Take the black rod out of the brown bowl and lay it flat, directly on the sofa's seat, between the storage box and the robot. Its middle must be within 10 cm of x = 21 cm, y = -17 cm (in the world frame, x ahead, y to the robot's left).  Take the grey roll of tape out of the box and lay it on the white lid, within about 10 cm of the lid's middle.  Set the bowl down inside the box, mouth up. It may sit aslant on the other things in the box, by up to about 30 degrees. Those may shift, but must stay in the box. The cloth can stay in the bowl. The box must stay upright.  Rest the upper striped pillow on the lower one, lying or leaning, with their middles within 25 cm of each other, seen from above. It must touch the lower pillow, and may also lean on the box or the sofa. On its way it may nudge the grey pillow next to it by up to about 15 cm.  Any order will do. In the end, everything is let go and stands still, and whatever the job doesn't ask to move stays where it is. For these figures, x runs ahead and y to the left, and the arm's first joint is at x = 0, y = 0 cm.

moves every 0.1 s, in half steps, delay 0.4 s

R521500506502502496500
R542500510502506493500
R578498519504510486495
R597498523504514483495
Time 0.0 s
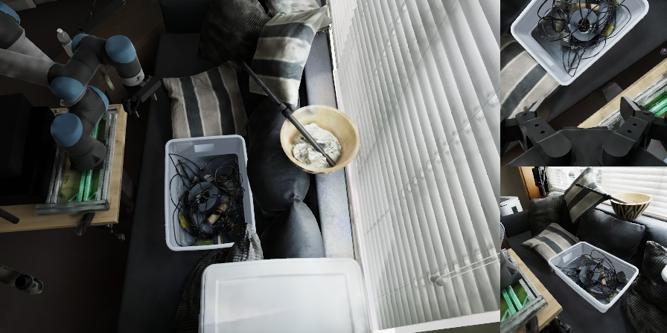C563 R404770447500600500441500419085

R622498531506516479492
R635498534508518478500
R642498536508518475493
R644498536508518475500
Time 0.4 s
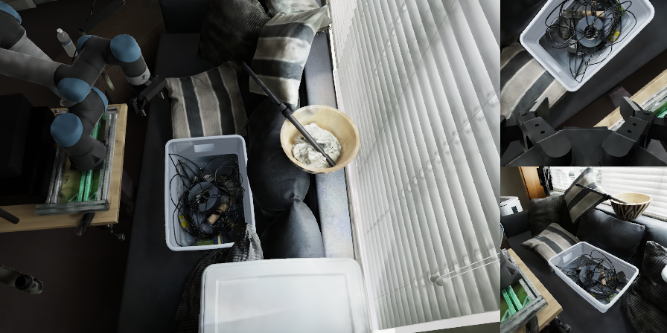C563 R413770449505600502438505422083

R642500536508518475493
R644498536508520475500
R642498536508520475493
R643498537508520475500
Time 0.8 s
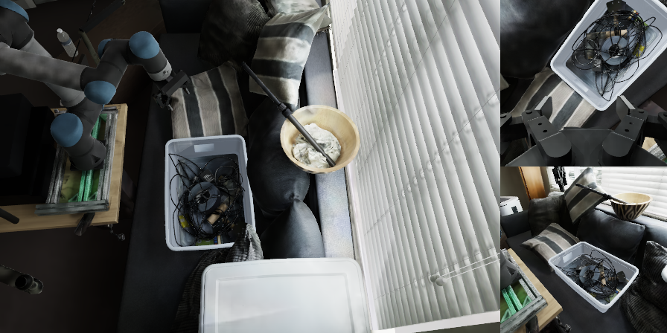C563 R437769454520598504431518430075

R642500536509518477492
R643500534509518477500
R642500533508518475492
R640500534506520476500
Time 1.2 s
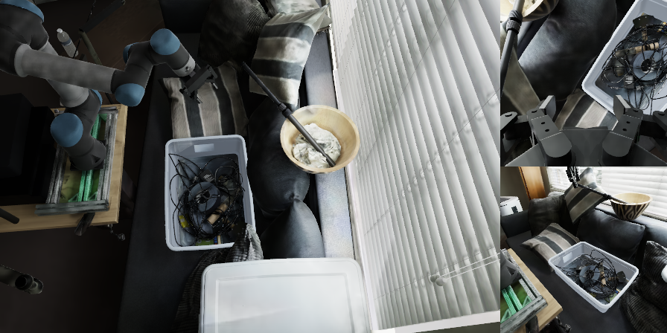C563 R464768461537593505427532440068

R622500531506518479494
R607502528506514482500
R575502518504510486500
R557504515504508492500
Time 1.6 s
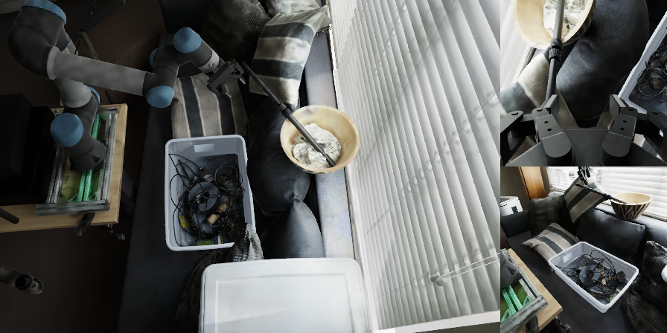C563 R490768467552586505427547450060

R526504507
R512504505
R498504501
R498504501
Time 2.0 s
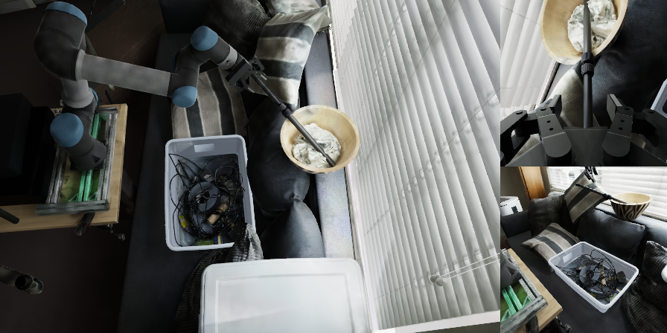C563 R509767471562579503429557459055

R498506501
R498504501
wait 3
R508520501
R517536499
R533566499
R540582498
R550600497500502500500
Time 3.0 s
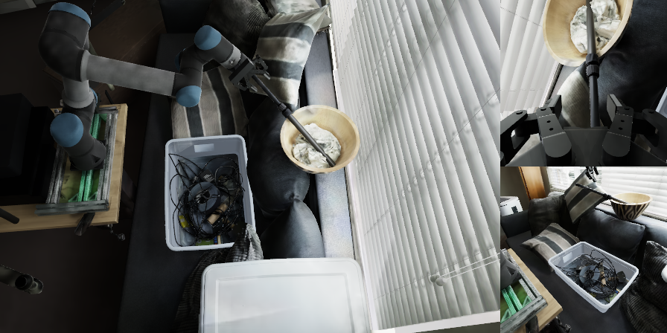C563 R510767472562579503429557460055

R554604496
R554592496
R548576499500502500500
R538550499
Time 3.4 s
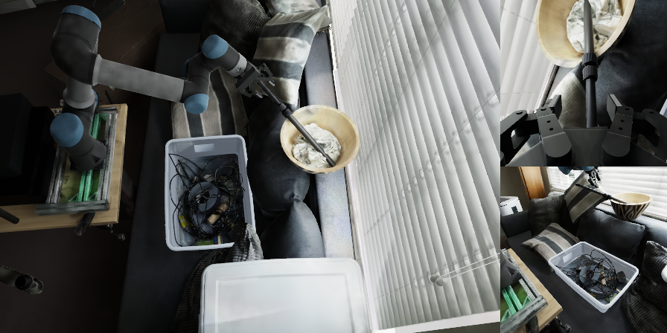C563 R516779472562579502429557460055

R531538500
R517518499499500498460
R510508499499500498460
R504500499500500500460
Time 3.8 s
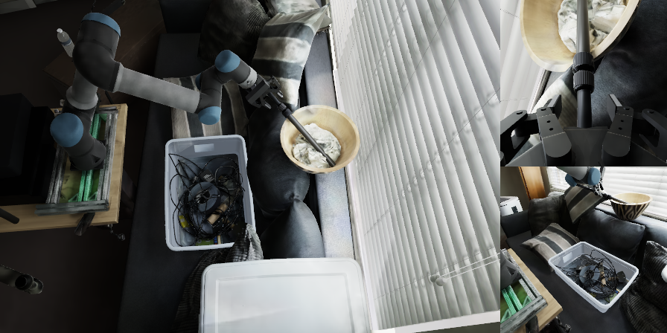C563 R525795471561579502428557461055

R503500500500500500461
R502500499500500500470
R502500499500500500470
R500502500500500500470
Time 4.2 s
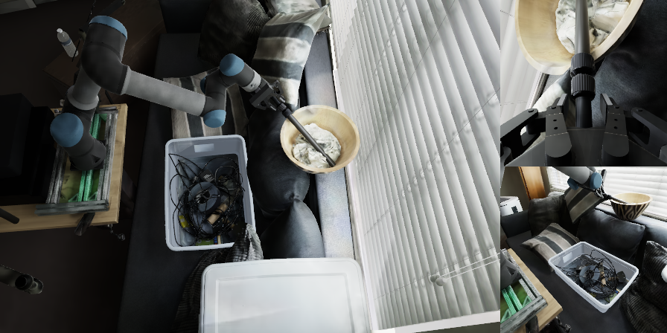C563 R528799471562579501428557461035

hold
hold
hold
hold
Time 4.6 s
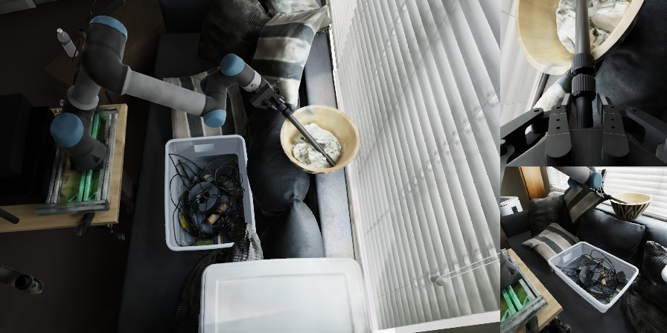C563 R528799471562579501428557461031

R493482501494498499490
R485462504487498500490
R463430499475492498490
R445412494467488498490
R414420462463476497490
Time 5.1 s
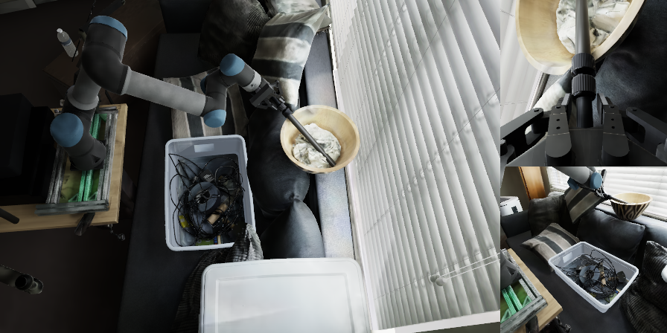C563 R528799471562579501428557460031

R395440436465470498490
R382468411467464498490
R384480404472464500490
R383492400474464500490
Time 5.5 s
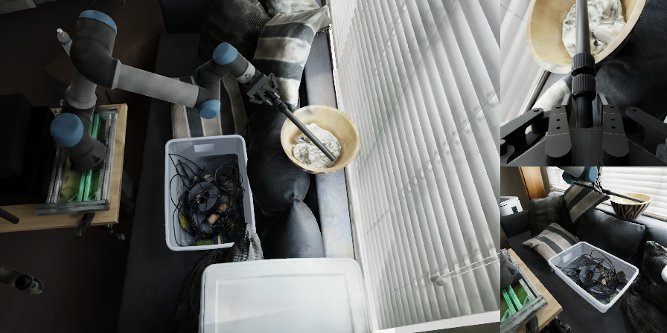C563 R519787470562578491431548446031

R383490400474464500490
R384490401474464500490
R386490400473464502490
R386496400474462500490
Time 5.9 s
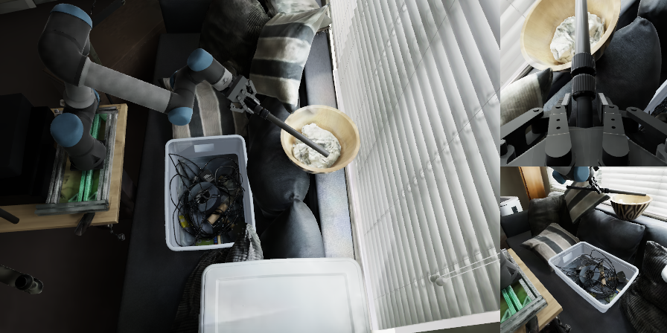C563 R500785455563577491444537426031

R386500400476460499490
R388508400477456498490
R388514400479454497490
R391526401482450497490
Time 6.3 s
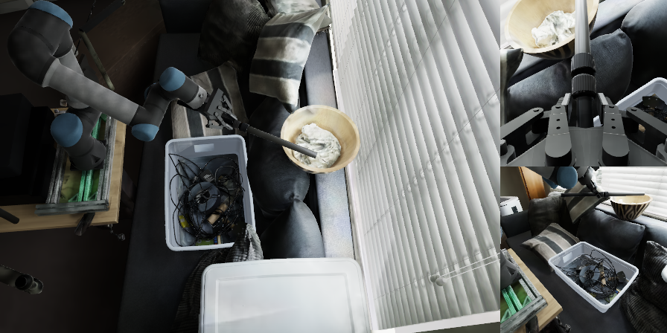C563 R477785435563577493465521409031

R393532402485446497490
R399540404489442496490
R403546409491442495490
R412552412493442495490
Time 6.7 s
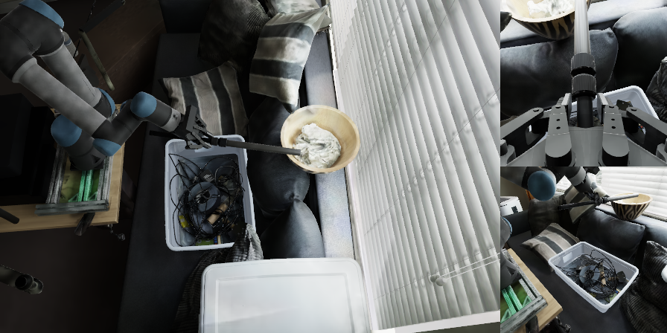C563 R459788419564577501489510401031

R417556418493442495490
R424558421497440497490
R426562424499440496490
R430562423500440497490
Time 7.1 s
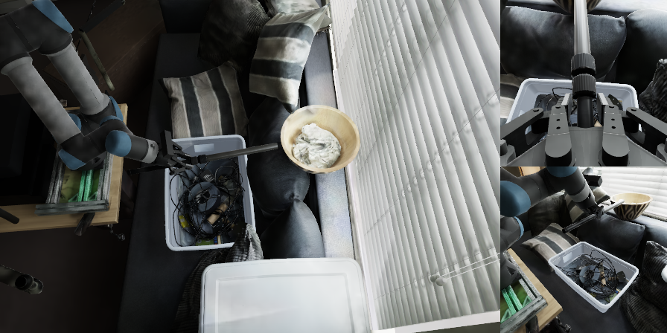C563 R439798400561576521529503404031

R430564425500440497490
R432564424500440497490
R429566424500440497490
R429570424500442497490
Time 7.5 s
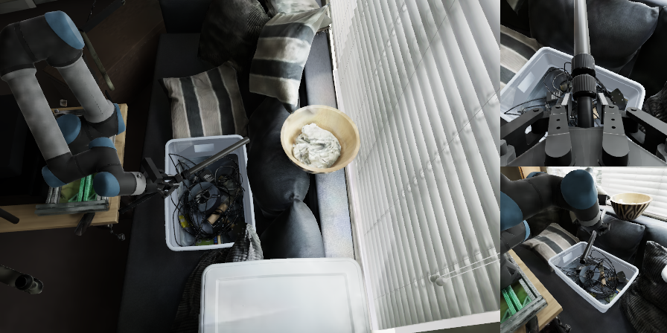C563 R425810387550575543563502422031

R426572426500442497490
R426584429500442497490
R422592432502440499490
R424610443502444499490
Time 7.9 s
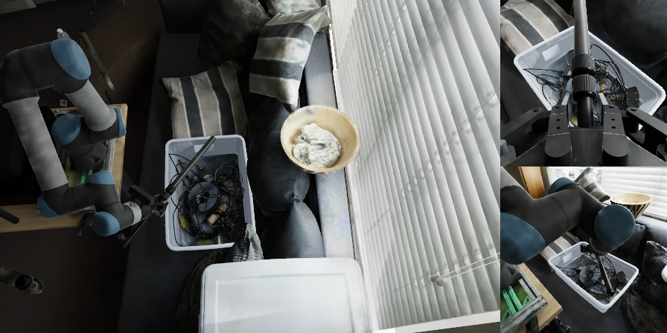C563 R414820375534574558585502447031

R426618455502450499490
R435632478500462497490
R442636493500472500490
R451642512500482500490
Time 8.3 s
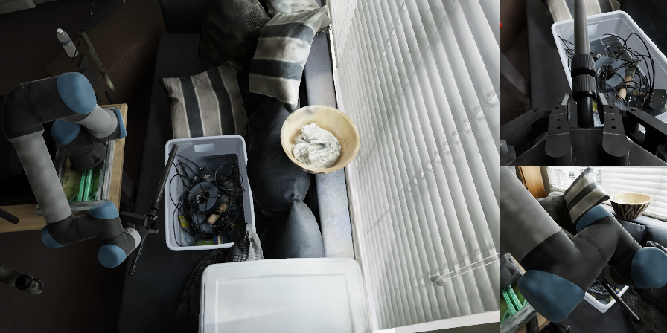C563 R400836363512573567598501481031

R457642520500486500490
R466646528502490499490
R473646527500492500490
R482648528
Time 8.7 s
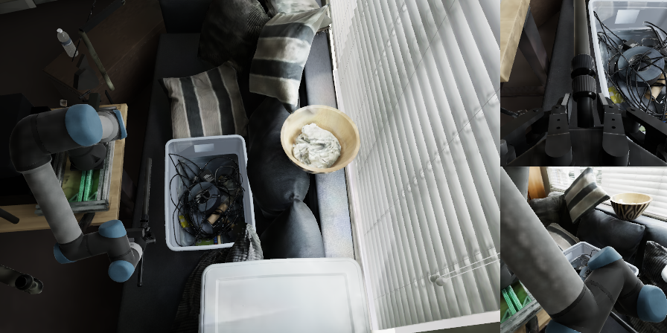C563 R389860359496573569600501505031

R489648530
R493640529
R495632528
R497606521
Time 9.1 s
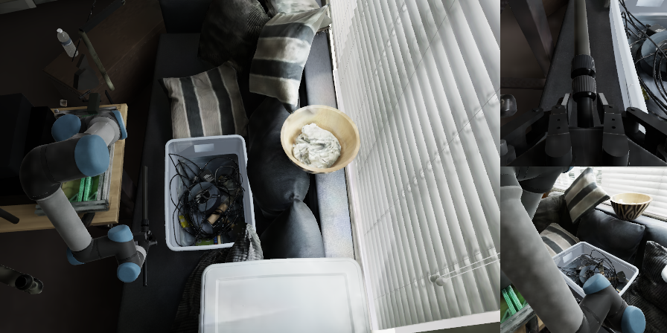C563 R383890364492573568599501512031

R500584516
R501556507
R501546507
R501524504
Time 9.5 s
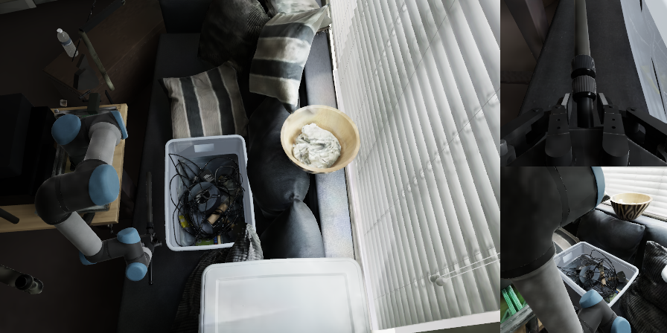C563 R382912369492572568599501512031

R501510502
hold
hold
hold
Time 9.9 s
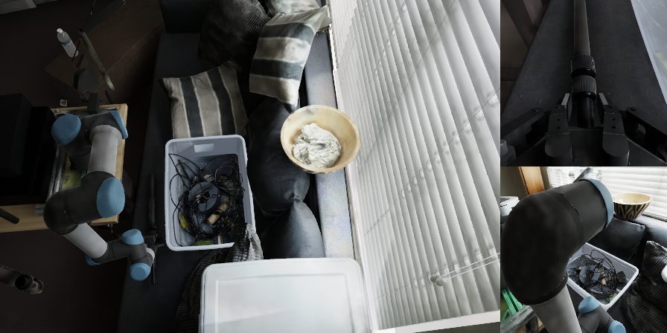C563 R381923371492572568599501512031

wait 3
R500498497500500500517
R500496497500500500517
R500498497500500500517
R500498500500500500512
hold
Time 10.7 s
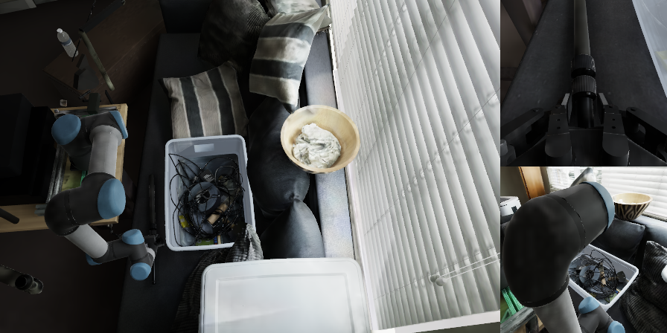C563 R381923371492572568599501511031

hold
hold
hold
R501478494
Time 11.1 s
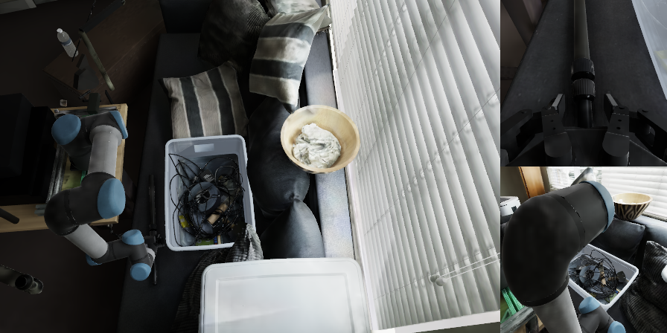C563 R381923371492573568599501511048

R501456492
R502418483
R502398480
R501372473
R500364472
R504356473
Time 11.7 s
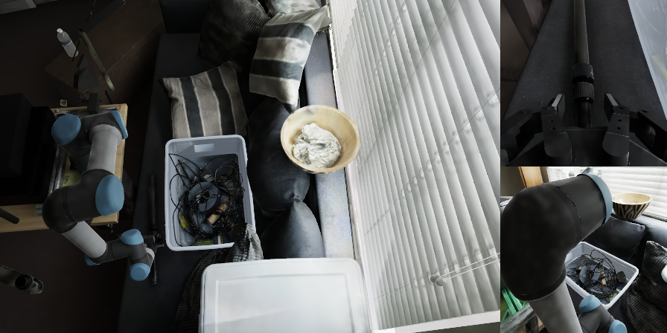C563 R382918370492572569599501511048

R509356477497500500500
R528360493492502499506
R542366507487502497506
R567382530482502497515
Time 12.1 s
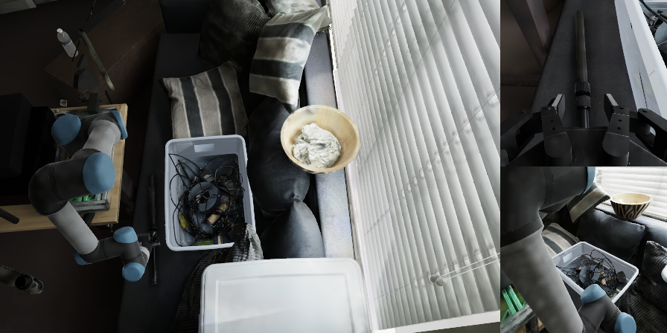C563 R382896366492572569599501511048

R580394543477502498510
R595410561473502499519
R599420566470500499510
R604444578461492504517
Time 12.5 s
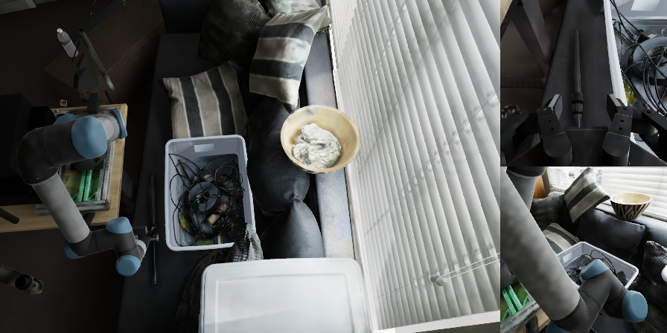C563 R388871365493576565599500511055

R603462583455484509508
R594494591450474515511
R584512589449468517500
R570538585448462522500
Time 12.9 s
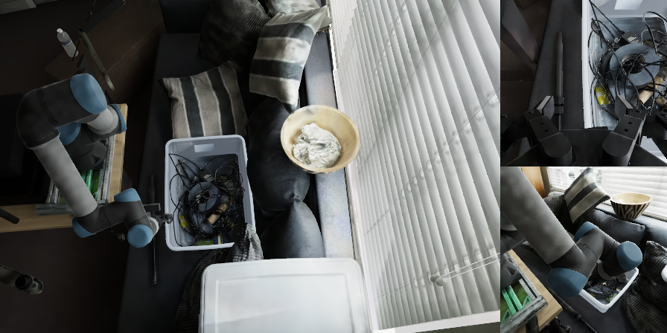C563 R405854375494586551599501510074

R562548581450462524500
R554560577451460525500
R553560576451460525500
R553562573451460525500
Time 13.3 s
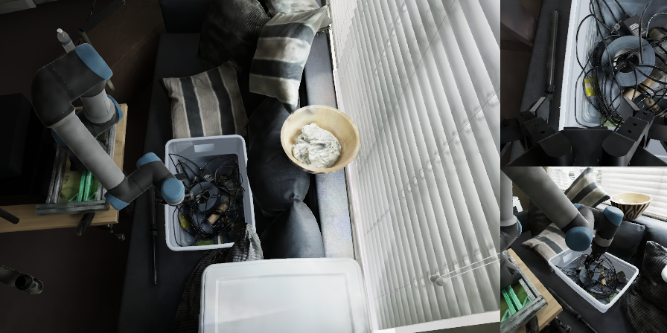C563 R422853391480596520596515524085

R553562573451460525500
R554562572451460525500
R556562573452460527500
R554572572455464524500
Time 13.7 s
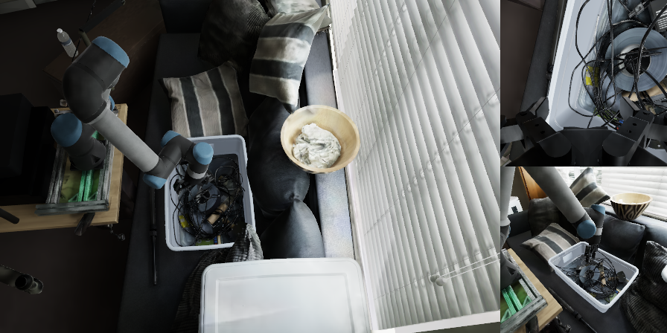C563 R432863405465592482584539538085

R552582572461468522500
R542590556475480513500
R534590544487490506500
R522574526
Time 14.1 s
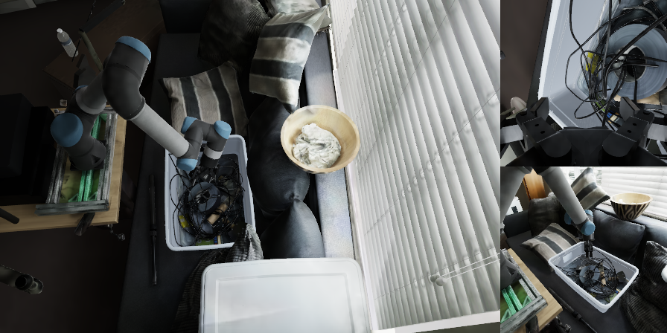C563 R442873418461575447565563541085

R517558520
R508530509
R501516504
R497506500
